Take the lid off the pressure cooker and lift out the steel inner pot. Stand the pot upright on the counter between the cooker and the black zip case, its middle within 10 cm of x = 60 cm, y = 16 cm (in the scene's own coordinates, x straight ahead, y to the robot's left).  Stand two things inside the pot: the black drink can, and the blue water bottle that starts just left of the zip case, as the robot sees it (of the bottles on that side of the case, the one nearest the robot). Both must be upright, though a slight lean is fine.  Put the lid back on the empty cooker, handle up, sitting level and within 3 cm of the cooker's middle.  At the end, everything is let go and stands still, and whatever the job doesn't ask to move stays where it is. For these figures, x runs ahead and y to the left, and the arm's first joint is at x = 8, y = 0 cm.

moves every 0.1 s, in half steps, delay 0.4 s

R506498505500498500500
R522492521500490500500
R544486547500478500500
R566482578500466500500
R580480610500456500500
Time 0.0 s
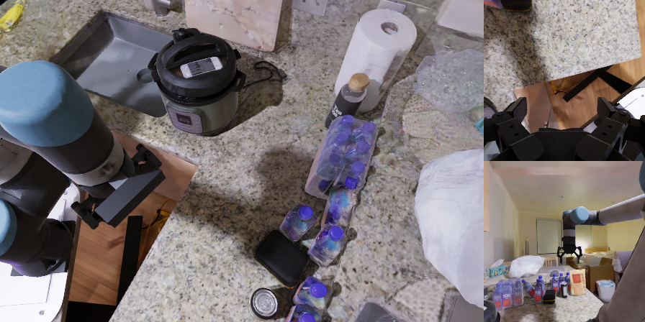C563 R455633297500600501436501423085

R588484643500450500500
R588490677498444501500
R578500713498440501500
R560508740498438501500
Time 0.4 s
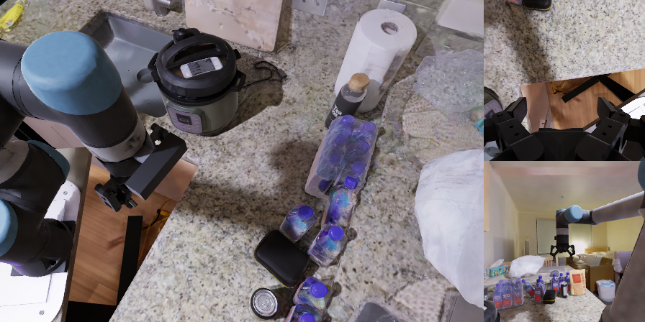C563 R462630304500600501445501416085

R536520757500438500500
R507530762500440500500
R480538754500444500500
R458540732500450500500
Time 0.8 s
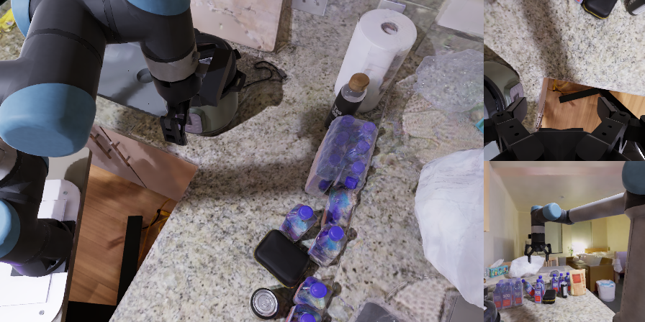C563 R479628340499600500481500402085

R449538698500458500500
R450534650498468501500
R464524595498480501500
R482514541498492501500
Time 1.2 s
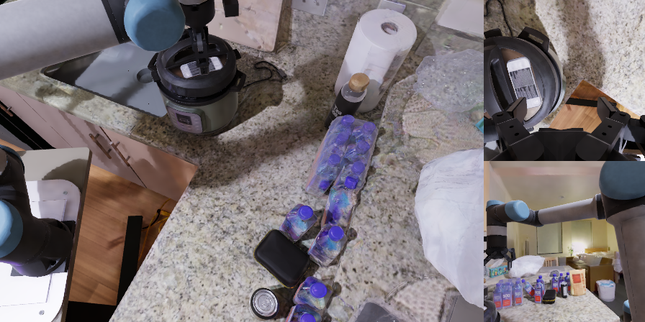C563 R481633387500600500518500402085

R494506509
hold
R497504499
R497504499
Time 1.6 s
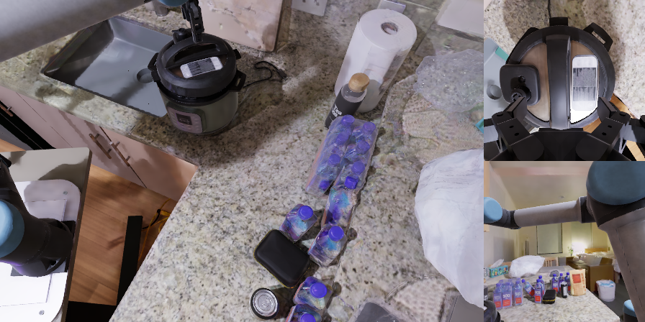C563 R473637412500600500536500407085

R497504499
hold
R498514501500498500461
R498526501500498500461
R497534502500498500464
R497534502500498500479
R498534504500498500495
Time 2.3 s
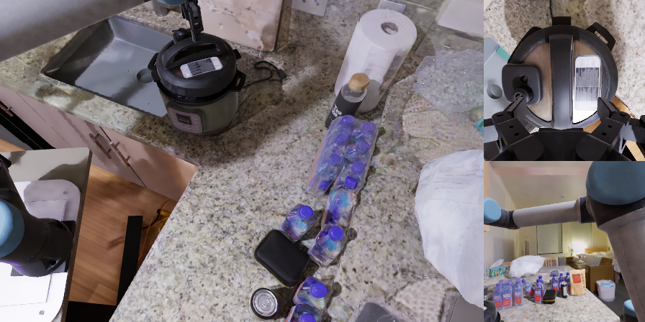C563 R473638413500600500536500407084

R499532503
R499522503
R498514501500498500490
R498510501500500500490
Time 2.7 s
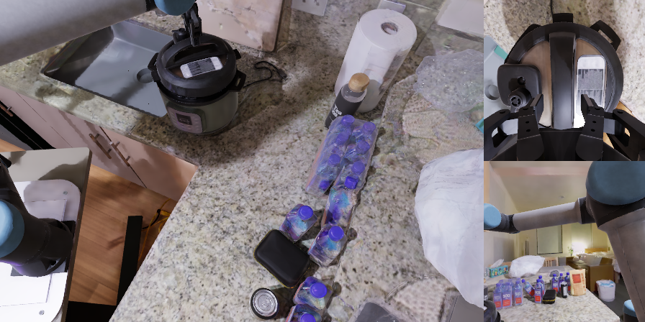C563 R472643413500600500537500407046

R498510501500500500480
R500506500500500500489
R500504500500498500465
R499504498498500501472
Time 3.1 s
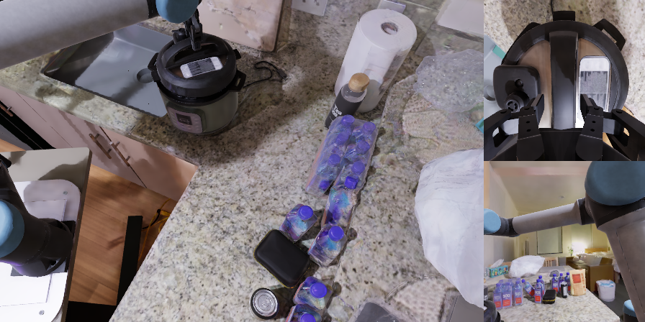C563 R472647413500600500538500407040

R501502497498500501472
R501502497498500501472
R501490497
R502478499
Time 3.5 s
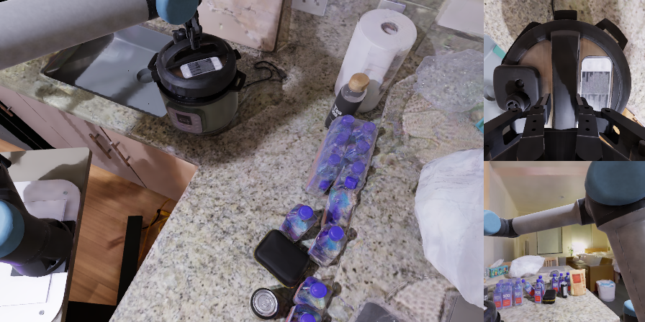C563 R472647414500600500538500407028

R502468499
R502464499
R502462499
R503458501
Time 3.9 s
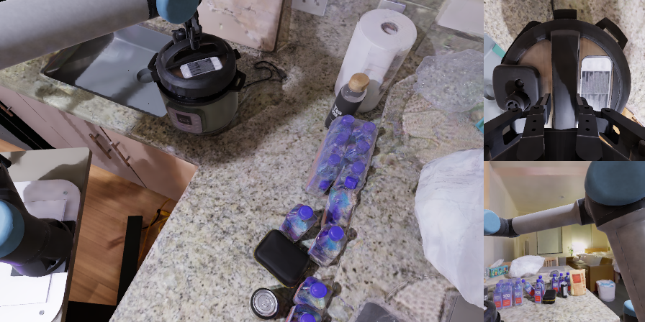C563 R472647414499600500538500408028

R503464501
R503476501
R502486499
R503486501
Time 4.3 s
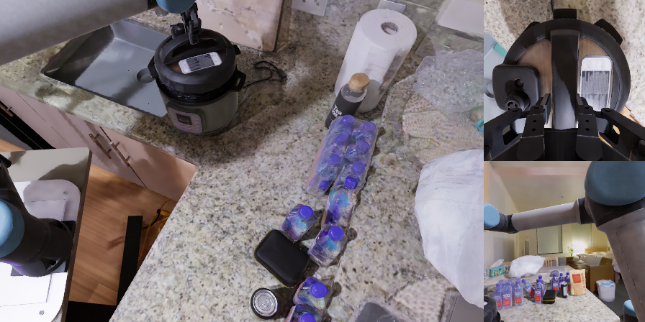C563 R472642413499600499538500408028

R502488499
R502488499
R502490499
R501490502
R501494502
R500496500
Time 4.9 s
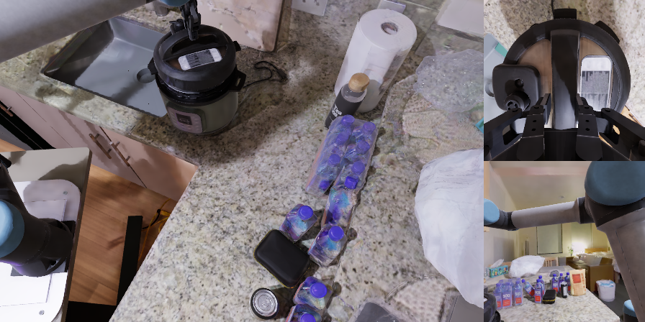C563 R472640413499600499538500408028

hold
hold
hold
hold
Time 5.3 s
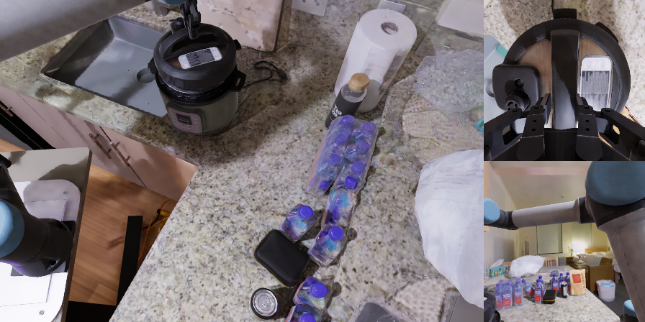C563 R472639413499600499538500408028

R519498499
R569494491
R638490475
R697494455
R729498430
R731510409
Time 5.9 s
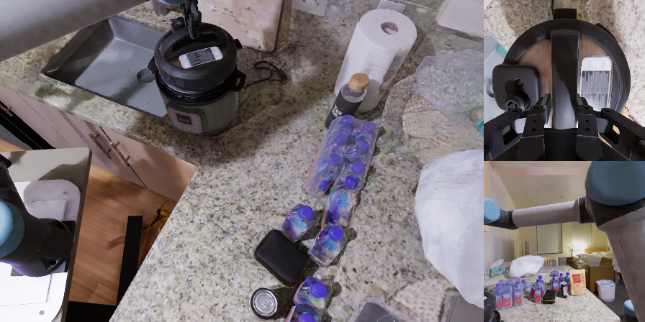C563 R474638413500600500538500408028

R709516398
R665522404
R604518433
R548514467
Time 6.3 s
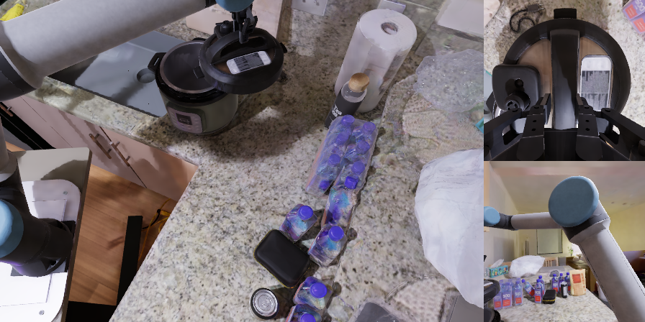C563 R509636404500600500538500407028

R512510492
R500510500
R500510500
R500508500
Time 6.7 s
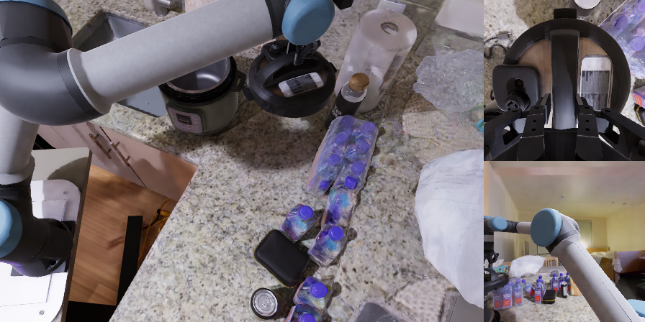C563 R536637389500600500538500407028

R500508500
R500506500
R500504500
hold
hold
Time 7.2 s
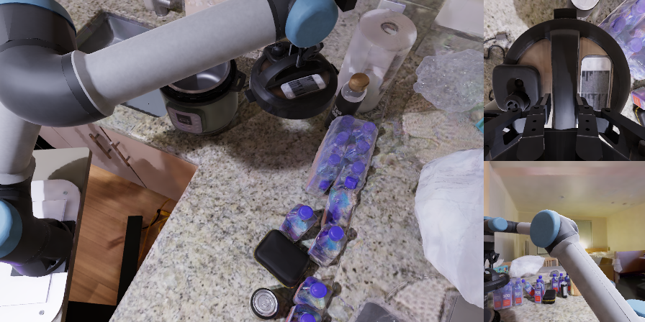C563 R537638388500600500538500407028

hold
R504516502
R512556504502500499490
R520610508504500499490
R520658508506500498490
R511682505506500498490
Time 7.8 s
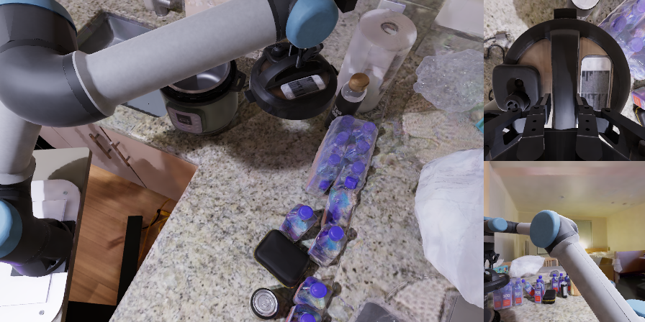C563 R537638388499600500538500407028

R499690498506500498490
R485674493506500498490
R480642492
R481590494
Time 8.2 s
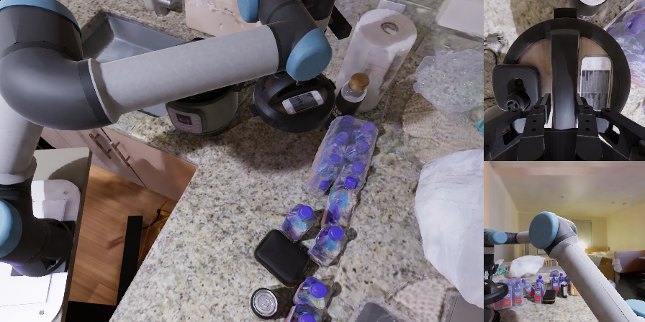C563 R540659390500600502538502408028

R492540498
R497510499
hold
hold
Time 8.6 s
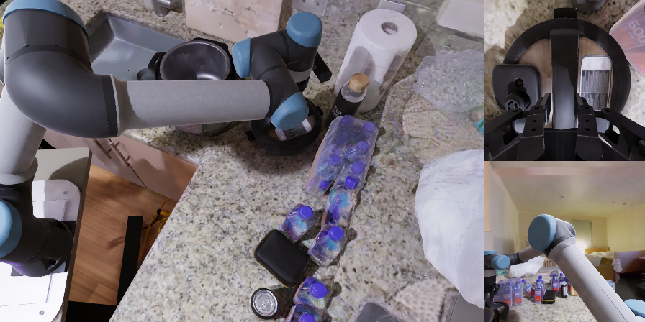C563 R538689389501600505538504408028

hold
hold
R500510500
R500522500
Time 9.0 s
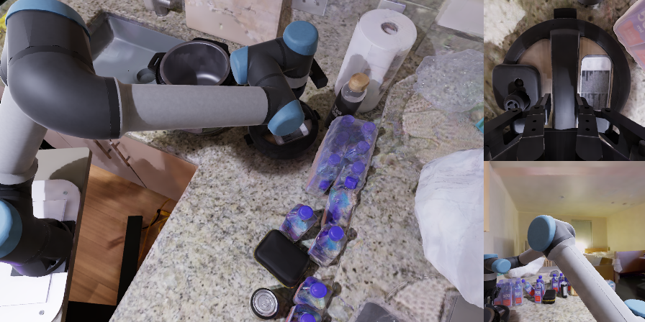C563 R537692388501600505538504408028

R500520500
R500512500
R500506500
R500508500501500502514
R499506498
R499504498501500502516
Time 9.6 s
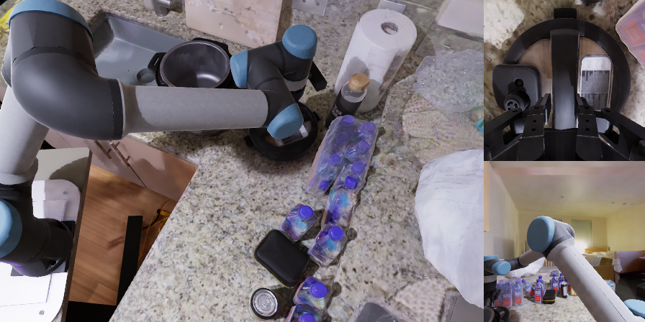C563 R537695388501600505538504408028

R500502500500500500509
R500490500
R500478500
R500468500
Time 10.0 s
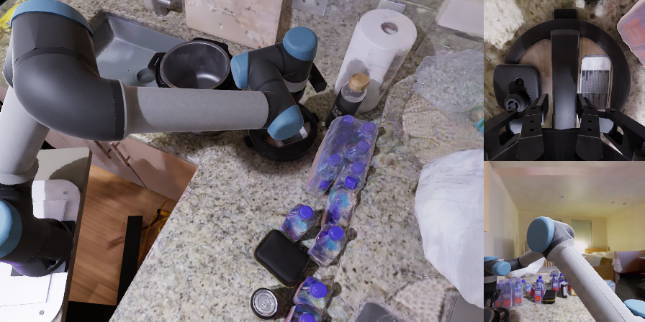C563 R537696388501600506538505408038

R500462500
R500460500
R500460500
R500460500
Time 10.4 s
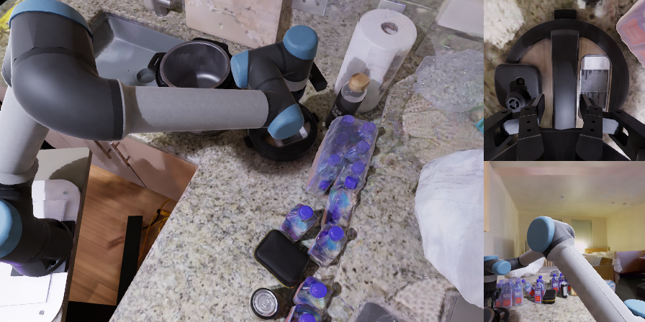C563 R537694388501600506538505408043

R500466500
R500476500
R500488500
R500492500
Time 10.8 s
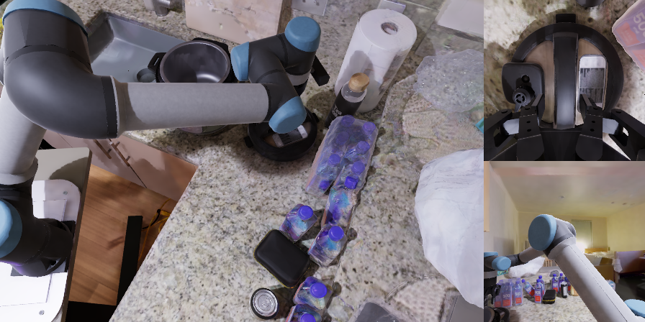C563 R537689388500600506538505408043

R500492500
R500492500
R500492500
R500494500
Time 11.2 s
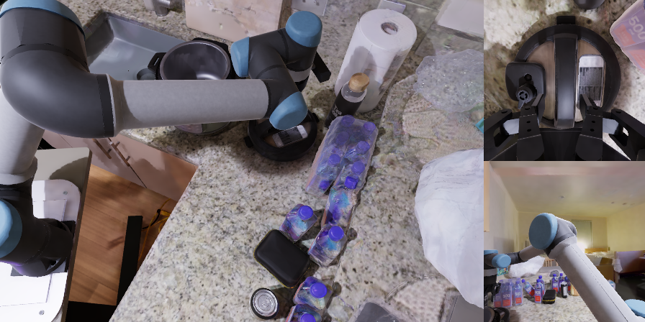C563 R537686388500600506538505408043

hold
hold
hold
hold
R482488502496502501500
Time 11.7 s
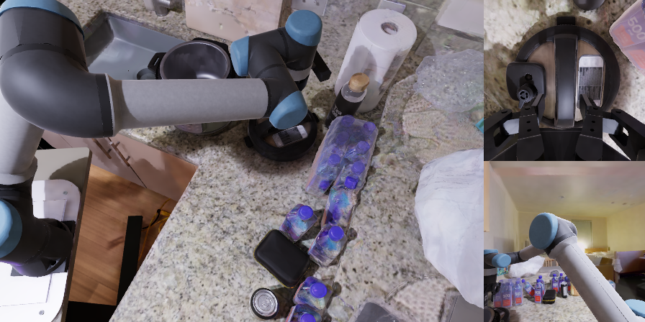C563 R537685388501600506538505408043

R435458508480506499500
R377418512462510497500
R336386508450512491500
R326374498448512485500
R347384489454510483500
R396420489468506485500
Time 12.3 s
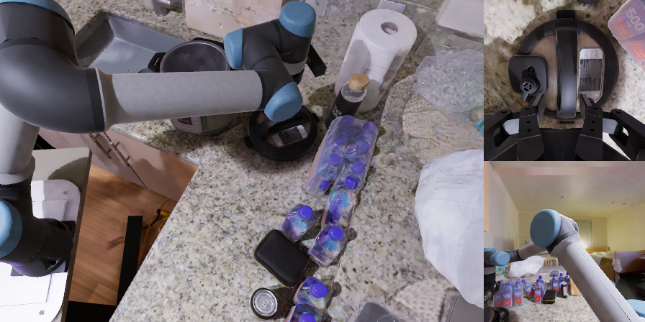C563 R530680389501600498536498407043

R452464494485502493500
R486496500
R496506501
R497506499
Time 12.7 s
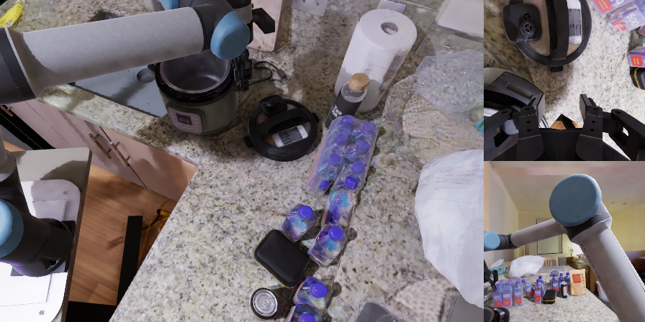C563 R502659388509594468528467410043

R497504499
hold
hold
R471508503493502500500
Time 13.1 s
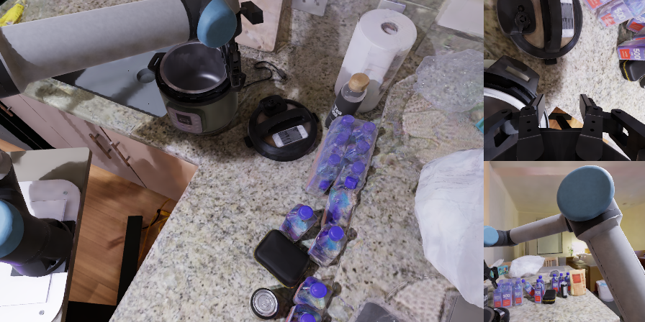C563 R498656388511593465527463411043

R413520504475508495500
R363524502459510489500
R377516497462508487500
R434504496480502492500
R483500500493500497500
R500498500
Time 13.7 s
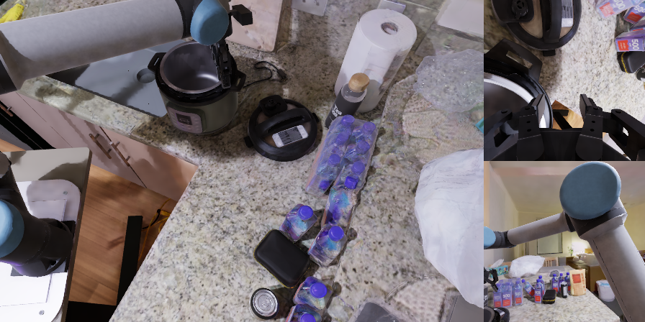C563 R489658388510589456524454414043

hold
hold
hold
R500512500500500500493
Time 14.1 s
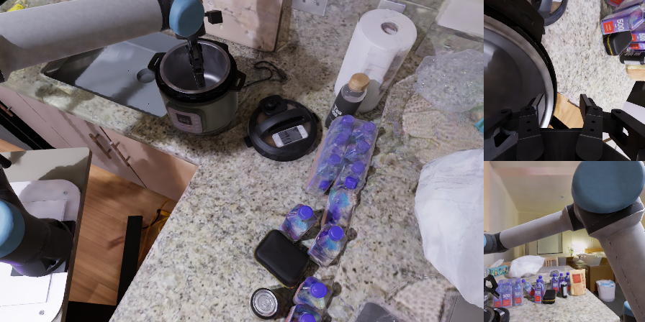C563 R477660388513582444520443420043

R500524500500500500493
R500534500500500500493
R500536500
R500538500
R498538501
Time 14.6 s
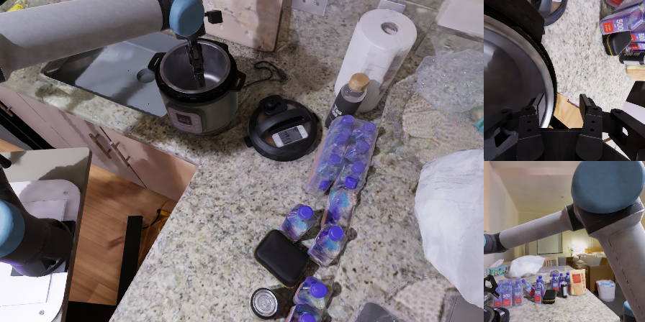C563 R477660388514582444520443421040

R498532501
R500526500500500500495
R500520500500500500495
R500516500498500501491
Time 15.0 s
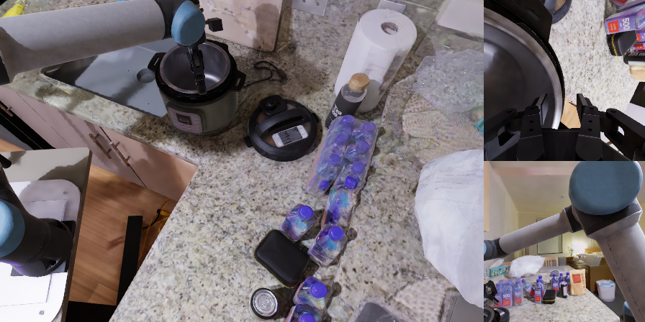C563 R477666388514582444519443420036

R500512500
R500510500498500501491
R500508500500500500495
R499506498500500500490
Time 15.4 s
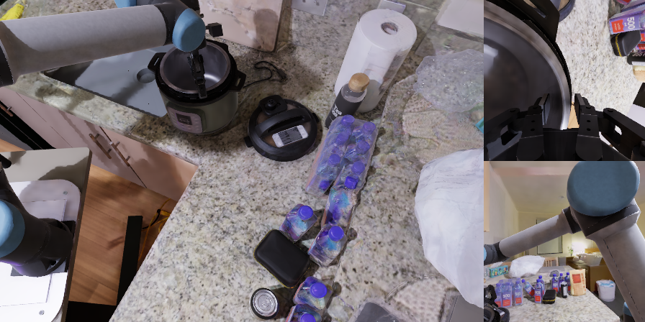C563 R477669388514582445519443420031

R499506498500500500494
R499504498498500501486
R500504500499500503486
R498494501508500504478
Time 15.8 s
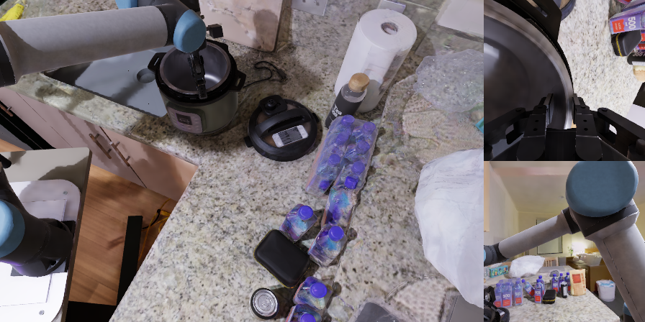C563 R477670388514582444519443420022

R498484504518500505479
R498482504518500505479
R500478500521500505481
R501474497525500507482
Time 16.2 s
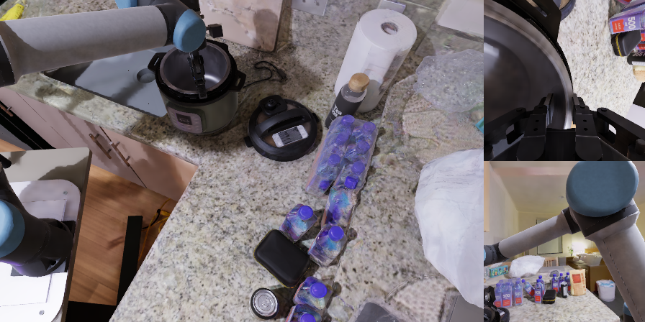C563 R477670388514582445520443420021

R501468497526502506482
R502468496526502506484
R502466496526500506485
R504464495529500507485
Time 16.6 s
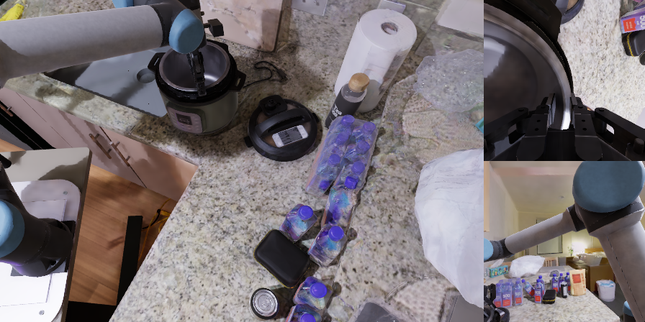C563 R476667389511589455522454414017

R504462495528500505487
R504462495528502505487
R502462496528500505488
R504472495518500505489
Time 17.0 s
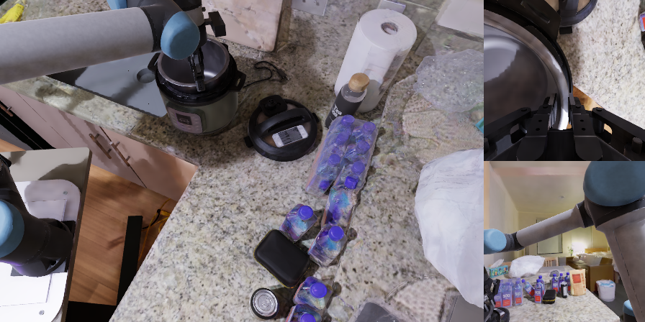C563 R476662389506596471523471407013

R504470495517500503490
R504468495519500504490
R502460496525502505490
R504468495519500504491
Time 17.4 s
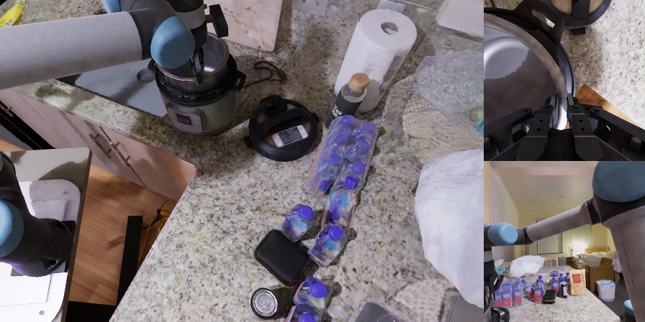C563 R476656389502599488524488404010

R503466498517500503491
R503466498517500503491
R502460499519502504491
R502460499521502502491
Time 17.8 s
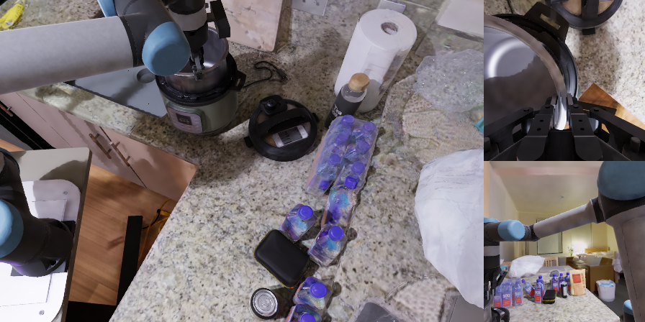C563 R476652389499600500524500403009

R502466499516500501491
R503466498513500501491
R503464498511500502491
R503458498513500501491
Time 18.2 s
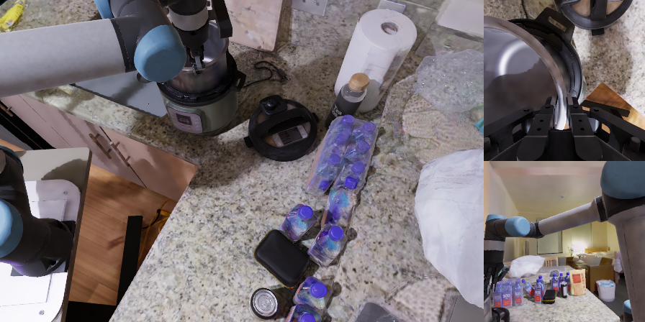C563 R476646389496599512523513404009

R502458499511500502491
R502458499510500500491
R503458501511502502491
R503458501513500501491
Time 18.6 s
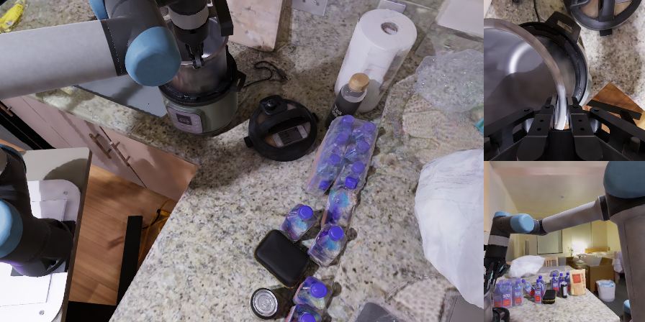C563 R476641389494598520523521405009

R503458501513500501491
R502470499507500500491
R502482499
R502490499
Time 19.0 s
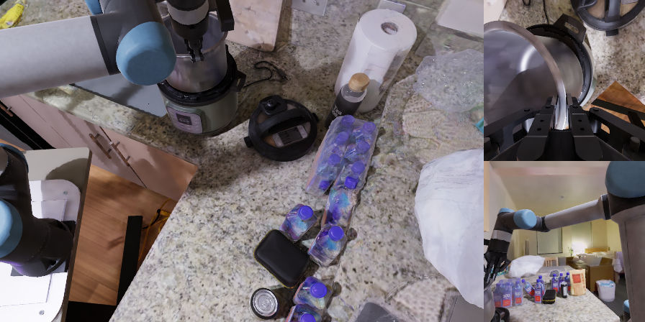C563 R476635390492596527523528407009

R503490501
R503490501
R503494501
hold
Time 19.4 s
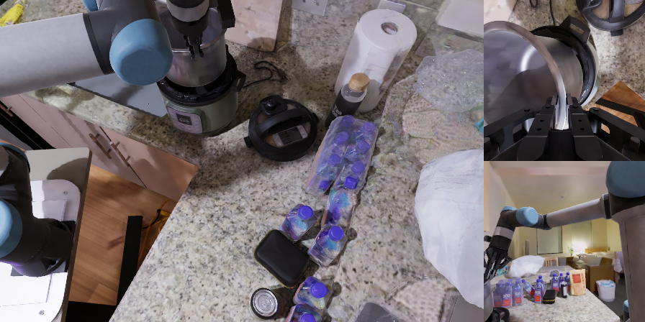C563 R476632390491595530522531408009

hold
hold
R515498483
R548498436
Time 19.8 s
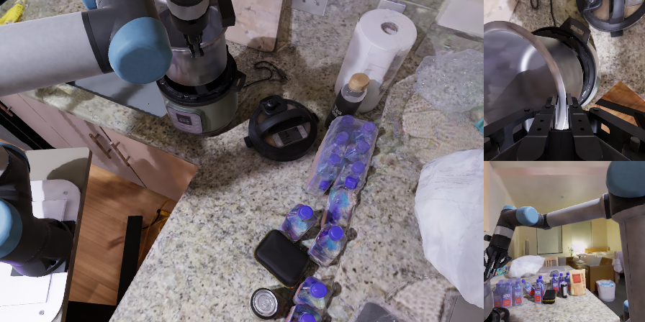C563 R476631390492595530522532408009

R592500369499500498491
R621502308
R624502267
R607502249
R579502259
R551502298
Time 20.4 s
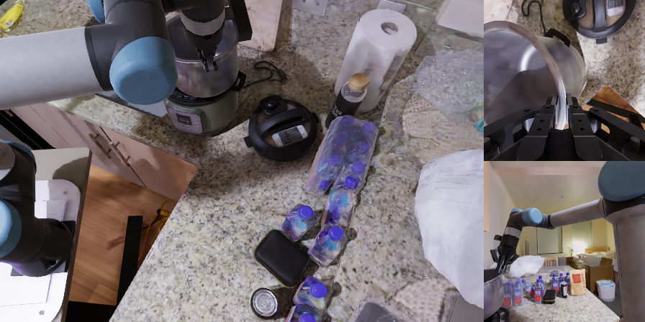C563 R487630374493595530523531408009

R525504367
R510506440
R503506486
R502506499
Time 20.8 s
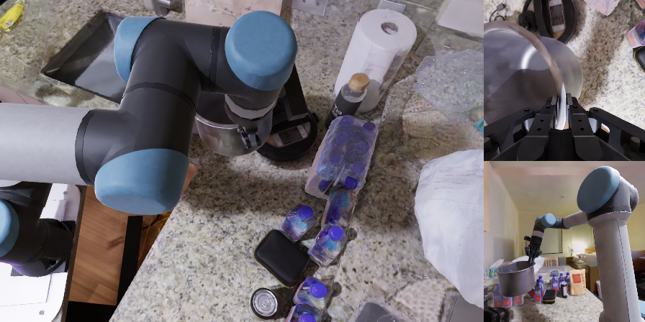C563 R505630331493595530523531408009

R500506500
R500508500
R500508500
R500506500
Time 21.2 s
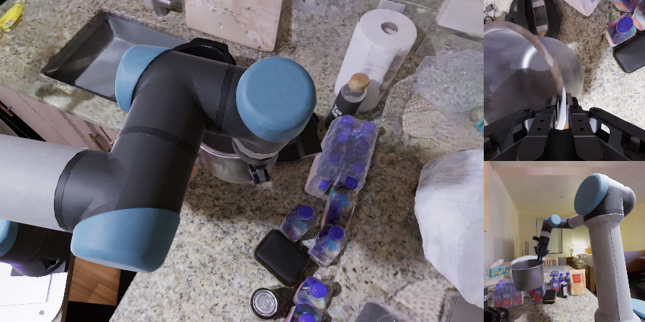C563 R507629319493595530523531408009

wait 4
R506522501
R514578500
R519650499
R513700501
R496710505
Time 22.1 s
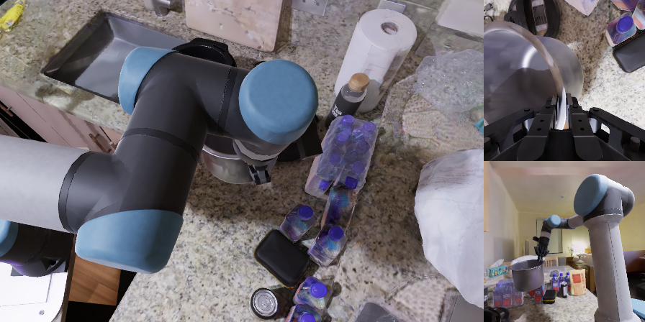C563 R507630319493595530522531408009

R483684507
R480624506
R488558503
R497512502
